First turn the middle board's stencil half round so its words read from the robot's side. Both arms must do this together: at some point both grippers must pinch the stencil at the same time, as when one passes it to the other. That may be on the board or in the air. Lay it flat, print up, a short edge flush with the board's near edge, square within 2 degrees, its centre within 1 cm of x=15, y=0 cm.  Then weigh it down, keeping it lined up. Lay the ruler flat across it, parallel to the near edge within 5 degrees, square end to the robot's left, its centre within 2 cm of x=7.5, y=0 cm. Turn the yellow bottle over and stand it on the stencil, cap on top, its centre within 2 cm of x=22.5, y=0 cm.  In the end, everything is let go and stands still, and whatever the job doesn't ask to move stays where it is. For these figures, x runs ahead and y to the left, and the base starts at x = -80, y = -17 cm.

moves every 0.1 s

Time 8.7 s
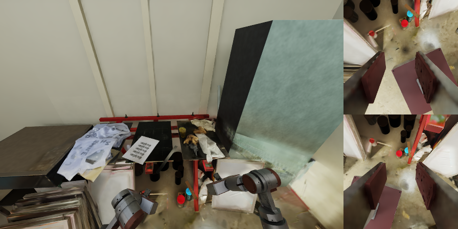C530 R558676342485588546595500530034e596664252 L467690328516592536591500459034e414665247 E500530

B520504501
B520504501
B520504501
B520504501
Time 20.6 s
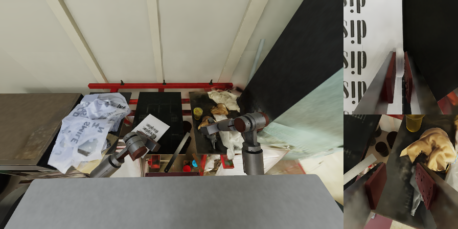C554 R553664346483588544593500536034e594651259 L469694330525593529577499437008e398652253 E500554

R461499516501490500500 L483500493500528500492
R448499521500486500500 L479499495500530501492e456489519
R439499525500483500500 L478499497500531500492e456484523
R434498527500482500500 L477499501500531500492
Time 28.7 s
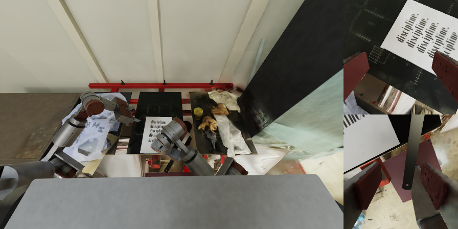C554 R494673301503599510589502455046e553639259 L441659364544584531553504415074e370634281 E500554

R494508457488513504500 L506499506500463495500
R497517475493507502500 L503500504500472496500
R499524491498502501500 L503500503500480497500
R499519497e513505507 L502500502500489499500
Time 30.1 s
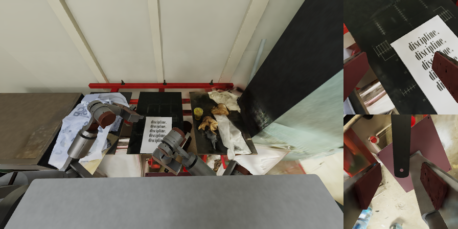C554 R493688290499600500584501446046e560643257 L442659366532582547583500444074e384643274 E500554

R502522502
R501521500
R501519499
R500512499
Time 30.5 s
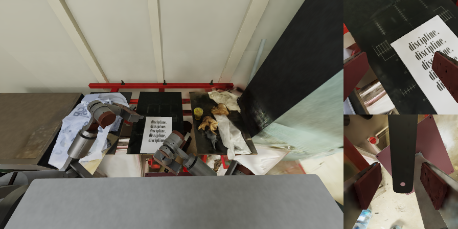C554 R493696291499600500584501446046e563645257 L442659366531582547583500444074e384643274 E500554

R500505500e506500510
R500502500500499500460e505499511
R501500501500499500460
R500499500500500500474
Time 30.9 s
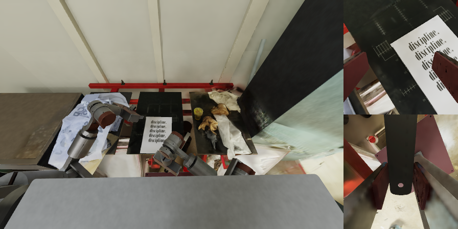C554 R493698290499600500585501447026e565645259 L442659366531582547583500444074e384643274 E500554

R500499500500500500475
R500500500500500500475
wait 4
R500496500
R500493500
R500486501
R500480501
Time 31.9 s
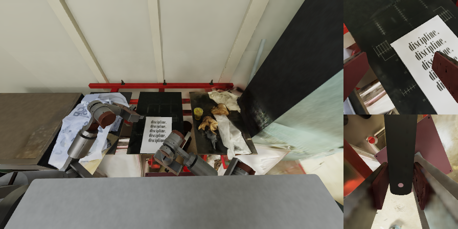C554 R494695291500600500585500447026e565645260 L442659366531582547583500444074e384643274 E500554

R501481503500496500490e501495518
R501483505500492500490e503494523
R504490512501484500490
R505496517500476500490
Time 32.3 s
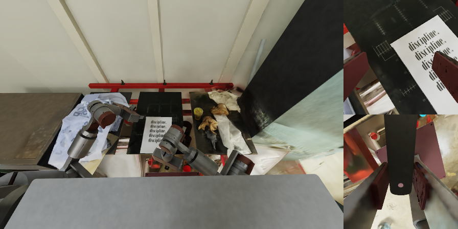C554 R494688294499600500594501465026e566642270 L442659366532582547583500444074e384643274 E500554

R507499524500468500490
R508499529500461500490
R509499531500457500490
R510499534501454500490
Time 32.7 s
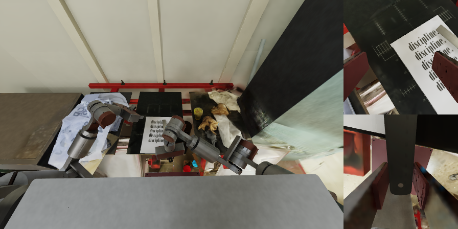C554 R496688303499600499598501519026e571638284 L442659366532582547583500444074e384643274 E500554

R511499534501454500490
R510499534500453500490
R510499534500454500490e510485524
R510498533501455500490e508488517
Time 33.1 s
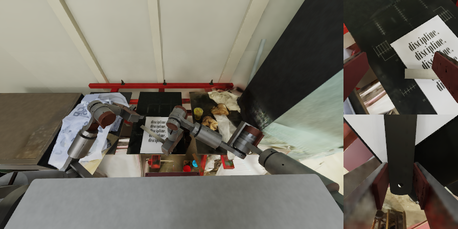C554 R501688320500600500551500586026e577630299 L442659366532582547583500444074e384643274 E500554

R508499528500461500490
R508500525500466500490
R506501519500475500490e501498502
R504503514500483500490e496505493
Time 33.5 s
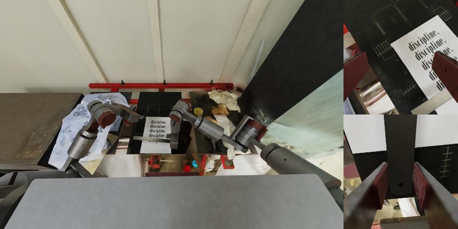C554 R504689330500600500507500600026e580627304 L442659366532582547583500444074e384643274 E500554

R501508506500491500490
R501512502500496500490
R500513501
R500513500e494510486
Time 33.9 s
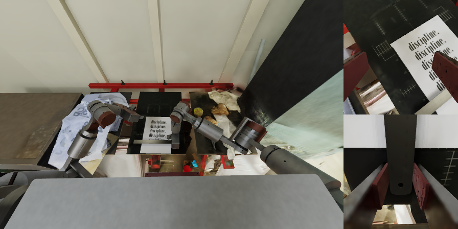C554 R505694331500600500500500600026e580628302 L442659366531582547583500444074e384643274 E500554

R500509500e494510485
R500506499
R500503499
hold
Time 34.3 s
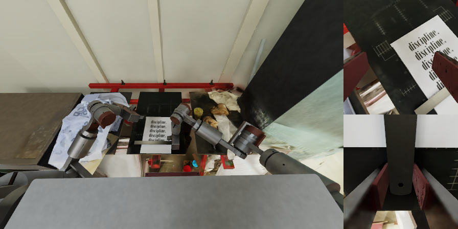C554 R505696331500600500500500600026e578631298 L442659366532582547583500444074e384643274 E500554

hold
hold
R500498500500500500517
R500497500500500500517
R500486500500500500510
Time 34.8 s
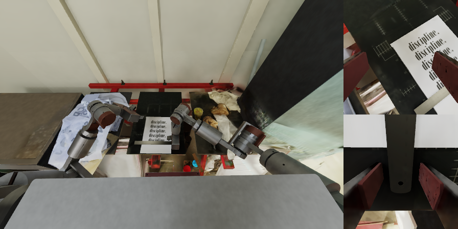C554 R505695331501600500500500600042e578630299 L442659366532582547583500444074e384643274 E500554

R500476500
R500464501501501500500
R501454501e496491508
R509450506502506503540e504494507
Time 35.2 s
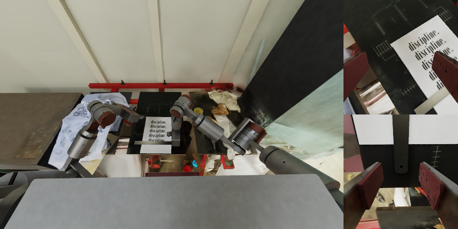C554 R505678331499600500503500600052e578628302 L442659366531582547583500444074e384643274 E500554

R515450510504512506540
R528455519508519509522
R537458525510526512500
R545473530511531514500
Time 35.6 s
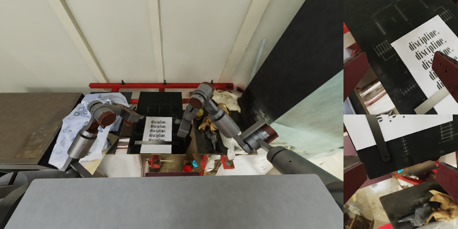C554 R516659340485598515536491593083e590630302 L442659366531582547583500444074e384643274 E500554

R549485532513533516500
R550493532514534516500
R551500532513534515500
R549501530512532515500
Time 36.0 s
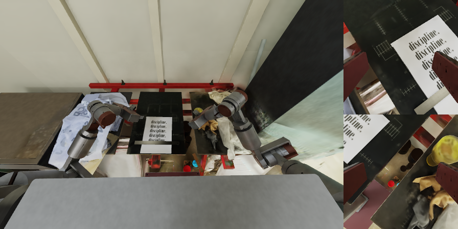C554 R537656356477587544580491560083e607640288 L442659366532582547583500444074e384643274 E500554

R546501528511531514500
R535507526509524511500e509515464
R525512525507517508500e502512470
R513515520504510505500
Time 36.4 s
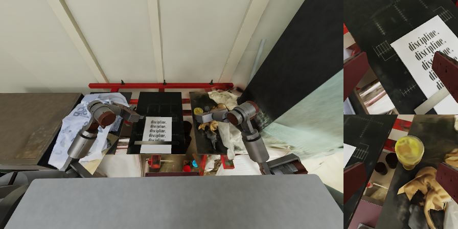C554 R550659368481577561595499530083e613646275 L442659366532582547583500444074e384643274 E500554

R504516516502504502500
R500511510
R499506505
R500503502
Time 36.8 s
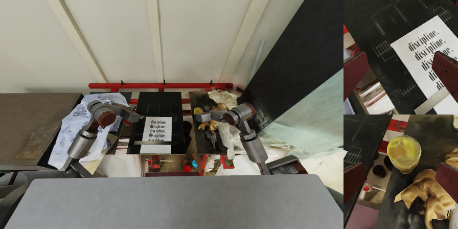C554 R551663372482576563596500527083e613646273 L442659366532582547583500444074e384643274 E500554

hold
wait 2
R500499501
R500499503
R500502508
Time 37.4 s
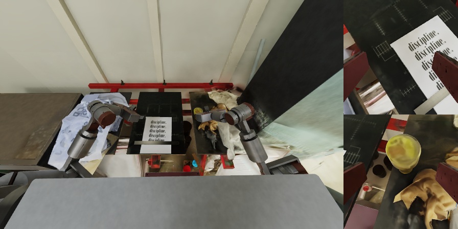C554 R551664373482576562596500527083e613646273 L442659366532582547583500444074e384643274 E500554

R500505513
R498512518
R496519521
R496523521
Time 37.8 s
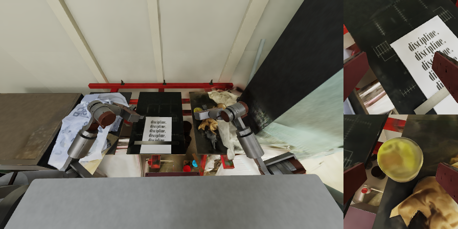C554 R550671381482576562596500527083e611646276 L442659366532582547583500444074e384643274 E500554

R495524520
R495521518
R496519516
R498511510
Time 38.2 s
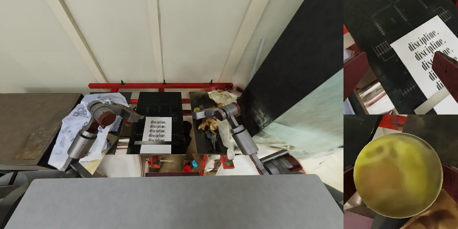C554 R548679387482576562596500527083e609645278 L442659366532582547583500444074e384643274 E500554

R498504505
R499501502500500500460
R500500501500500500460
R500500500500500500460
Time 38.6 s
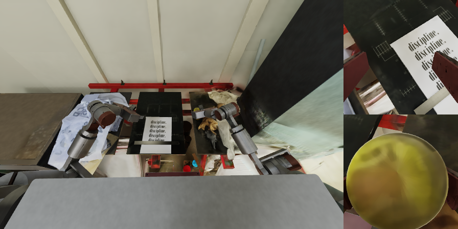C554 R548681389482576562596500527068e608645278 L442659366532582547583500444074e384643274 E500554

R500499500500500500460
R500499500500500500460
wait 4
R500496500 L500500500500500500509
R500491500 L500500500500500500509
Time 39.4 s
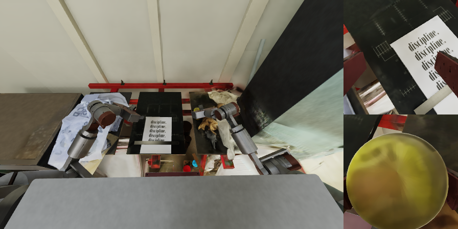C554 R548680389483576562596500527068e608645278 L442659366532582547583500444080e384643274 E500554

R501477500 L502499499500499498500
R500464500 L503499498499498496500
R499457500500500501490 L512498493496495485500
R497455500500501503490 L521497488494492476500
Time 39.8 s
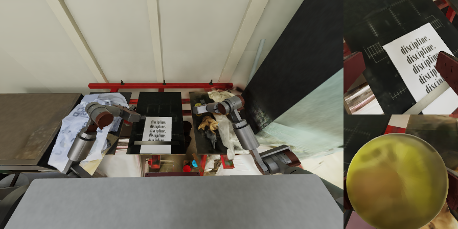C554 R548665389482576562596501526068e607643283 L447658364542578546585485449083e388646268 E500554

R490463496499502510490 L530496482490488466500
R483471491498502517490 L536494479488485457500
R476484485497503527490 L539494477487484454500
R468495481496505535490 L539495476486484453500
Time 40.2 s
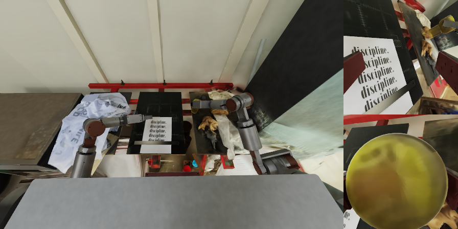C554 R539653384461569561592533522068e605644279 L463654356573547549564428473083e401652245 E500554

R465500478495506539490 L538494476487484453500
R462501475495505542490 L538494477487483454500e530497430
R462500475495506542490 L530496482489486463500e512495447
R462501475494506542490e468510439 L523499484491490471500
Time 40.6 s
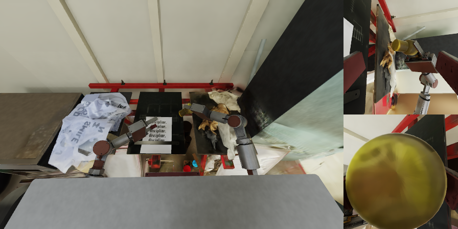C554 R522652374430539560555583510068e597651255 L477652348578507563512401496083e413652220 E500554

R465500477495505540490e465504446 L518498495495494483500
R467500478495505538490 L515499504497498492500e492501502
R475499484495505530490 L515499509499499497500e481504512
R481498488496504523490 L514500511
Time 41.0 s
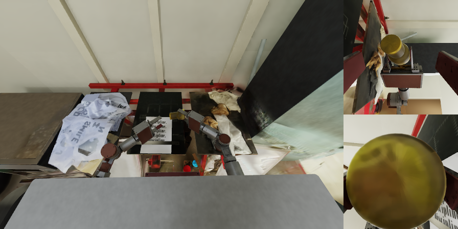C554 R510653365423507564510600501068e584651237 L483652350575500566500400500083e413652219 E500554

R489499493498502513490 L510499508
R495499496498500506490 L506499505e484502510
R498500499e504500500 L503499503e482502508
Re505501500
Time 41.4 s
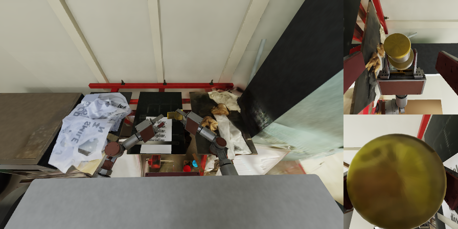C554 R507652364423501564500600499068e580651235 L486652352575500566500400500083e410653222 E500554

hold
hold
hold
L502501501500500500492
L503502502500500500492
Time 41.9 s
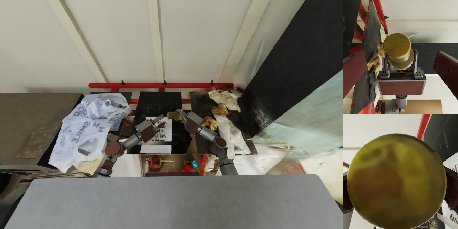C554 R507652364423501564500600499068e580651235 L486652352575500566500400500077e410653223 E500554

L509503507e490502513
L516504511e490502520
L518503514
L520501516
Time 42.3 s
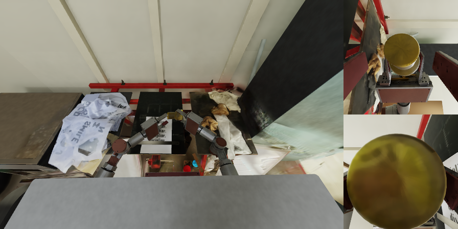C554 R507652364423501564500600499068e580651235 L493654357575500566500400500076e409653230 E500554

L519499516
L517498514e497500523
L511499509e488500519
L506499504
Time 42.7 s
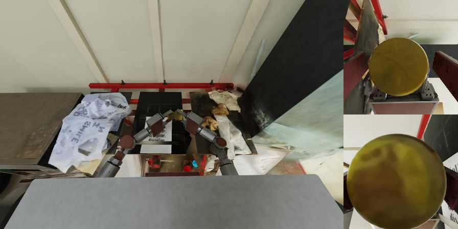C554 R507652364423501564500600499068e580651235 L499654363575500566500400500076e409653237 E500554

L502499502500500500460
L500500501500500500460e496500503
L500499501500500500460
L500499500500500500460
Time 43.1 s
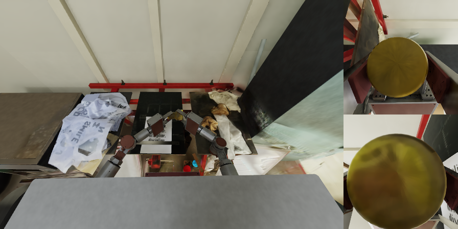C554 R508652364424501565500600499068e580651235 L499654363575500566500400500048e408653238 E500554

L500500500500500500460
L500500500500500500460
hold
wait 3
R500499499500500500517
